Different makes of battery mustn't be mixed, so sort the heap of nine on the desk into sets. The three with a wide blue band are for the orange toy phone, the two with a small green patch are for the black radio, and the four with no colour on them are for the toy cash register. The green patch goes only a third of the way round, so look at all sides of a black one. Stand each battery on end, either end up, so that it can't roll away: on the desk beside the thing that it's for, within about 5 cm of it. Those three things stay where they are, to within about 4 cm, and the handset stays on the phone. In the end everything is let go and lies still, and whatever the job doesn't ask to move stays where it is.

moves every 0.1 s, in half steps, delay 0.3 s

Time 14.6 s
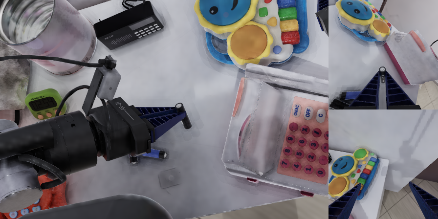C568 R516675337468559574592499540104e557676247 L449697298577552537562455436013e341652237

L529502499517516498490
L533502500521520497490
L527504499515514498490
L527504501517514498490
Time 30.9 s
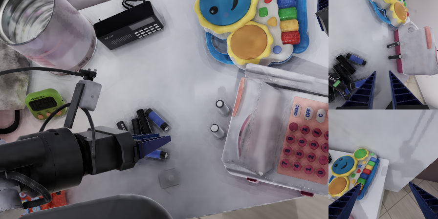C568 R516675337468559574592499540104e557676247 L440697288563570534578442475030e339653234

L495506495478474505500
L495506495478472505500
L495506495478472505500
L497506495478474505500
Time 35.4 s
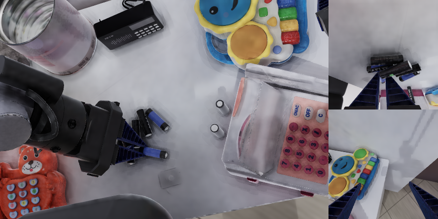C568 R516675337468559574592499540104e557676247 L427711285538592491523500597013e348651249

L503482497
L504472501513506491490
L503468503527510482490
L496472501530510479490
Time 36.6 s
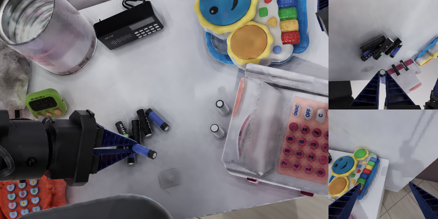C568 R516675337468559574592499540104e557676247 L426699285561577517532456584013e336648227

L484480500531512485490e491496448
L483482502530512487490e494504451
L479486503530512489490
L489488503519506493490
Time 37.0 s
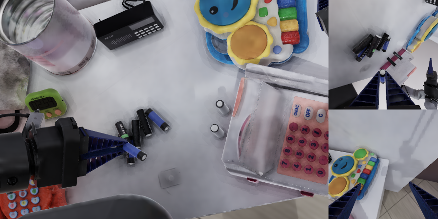C568 R516675337468559574592499540104e557676247 L424694285572564526534434567013e333648216

L498496501
L504496501
L504498501
L504498501
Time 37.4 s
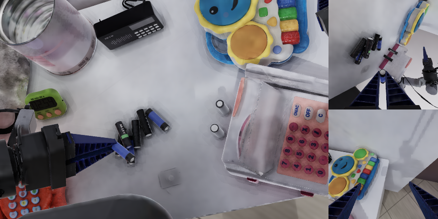C568 R516675337468559574592499540104e557676247 L421692286577555531534422553013e332650209

L501498502
hold
hold
hold
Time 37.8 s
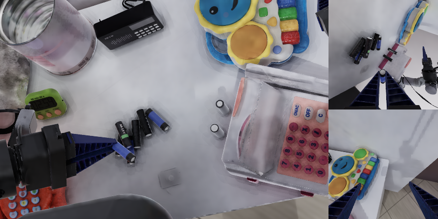C568 R516675337468559574592499540104e557676247 L421692286578555531534422553013e332650209

L489500501514508502490
L481498501528516503490
L477500502532516502490
L477498502532516502490
L475498502532518504490
L475496502531518506490
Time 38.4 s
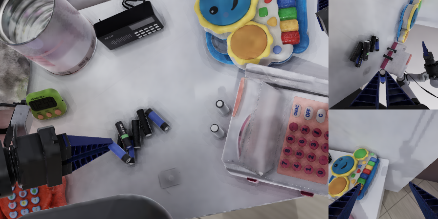C568 R516675337468559574592499540104e557676247 L419691286579551532539416538013e333653207

L477498502531516506490
L477500502533516507490
L475500502531516506490
L474500504531516508490
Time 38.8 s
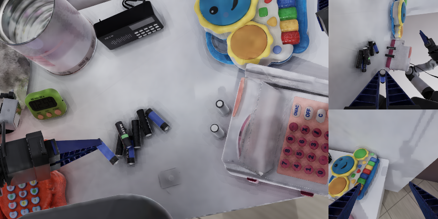C568 R516675337468559574592499540104e557676247 L414691286582546534547412507013e335658203

L474502504533516509490
L474502504532516511490
L473504501532514511490
L472506503534514513490
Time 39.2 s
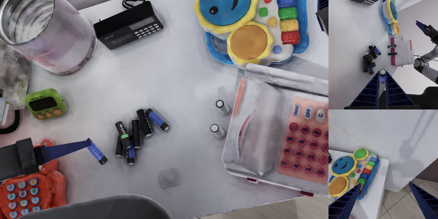C568 R516675337468559574592499540104e557676247 L409691287583543534551416483013e337662201

L473510501532514513490
L474508504531514515490
L474508504531512515490
L474508504533512515490
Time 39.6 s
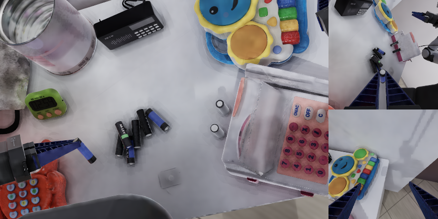C568 R516675337468559574592499540104e557676247 L404692287584542535554428457013e338665200

L475512502533510517490
L477512502533510517490
L479512501533510517490
L481512501531508516490
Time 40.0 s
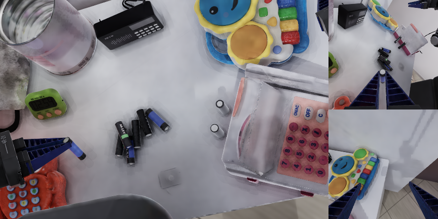C568 R516675337468559574592499540104e557676247 L399693288582542538556448436013e340668199

L484514500530508518490
L485514502532508519490
L489516503532506519490e530538481
L493516502532506521490e539544479
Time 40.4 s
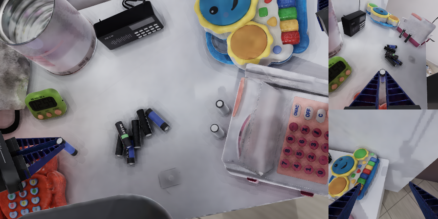C568 R516675337468559574592499540104e557676247 L394697289579543543556476421013e343672195

L499514498520504511490
L501512498
L501512498
L501510498e519522507
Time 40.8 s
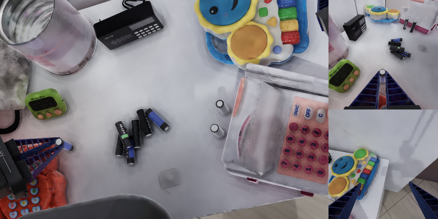C568 R516675337468559574592499540104e557676247 L392700289575544549555499416013e347677192

L501508498498500499517e521526508
L501508498498500499517
L501506498498500501514
hold
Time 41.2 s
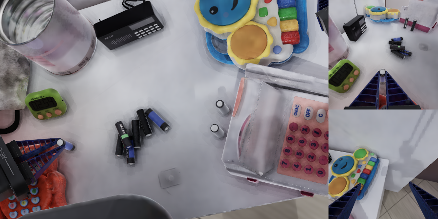C568 R516675337468559574592499540104e557676247 L392701289575543550555500416014e350680192

L495488495e509510506
L488476491e507508506
L501462498491492504500
L516456502480486507500
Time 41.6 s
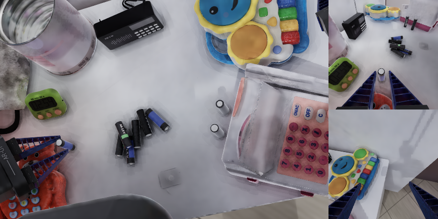C568 R516675337468559574592499540104e557676247 L392702289575544549555499417029e351681192

L526458505476484514500
L530466506473480516500
L522482502487490509500
L511494499
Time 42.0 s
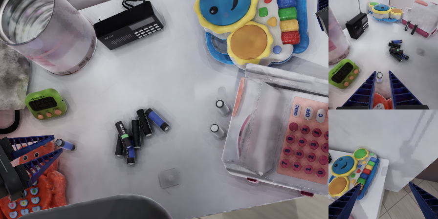C568 R516675337468559574592499540104e557676247 L393695289570551550562491422029e349679194

hold
hold
hold
L508506500488490507500
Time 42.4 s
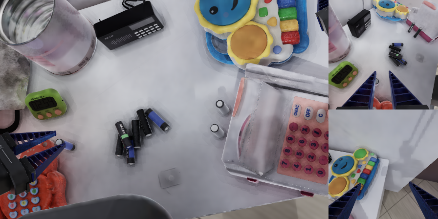C568 R516675337468559574592499540104e557676247 L396691289564558550568488427029e344674197

L518510503477480510500
L524508504476480514500
L522510504476480514500
L522512502476480514500
L522512504476478514500
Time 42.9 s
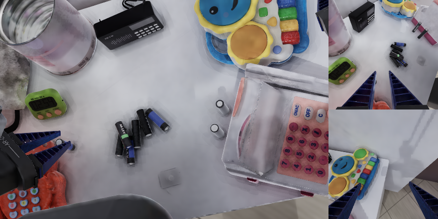C568 R516675337468559574592499540104e557676247 L398693290556566549576483437029e342671201

L520514503476478514500
L520514503476478514500
L518514503474478514500
L517512505476476512500
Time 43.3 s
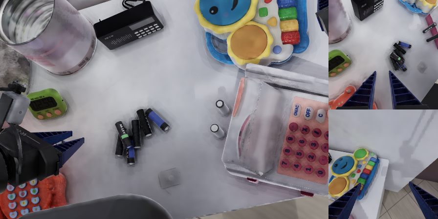C568 R516675337468559574592499540104e557676247 L403696291540581543588479457029e339665217

L513506506486486507500e504464549
L514506504486488507500e504456547
L506510502480480511500
L508506500485486509500
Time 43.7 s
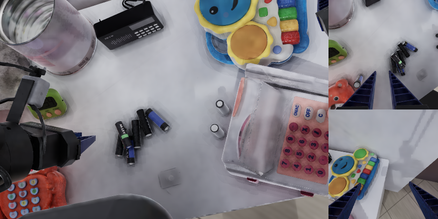C568 R516675337468559574592499540104e557676247 L406699291529589535594480473029e342661232

L514504502486486507500e515468543
L512506501481480507500e520458551
L505504503485486509500
L503502503483484508500
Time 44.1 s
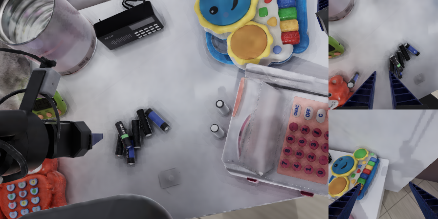C568 R516675337468559574592499540104e557676247 L408700291520594527598483487029e344655241

L513502499481480507500e528468543
L512500501486484507500e518458534
L505496503488486507500
L501494504488484507500
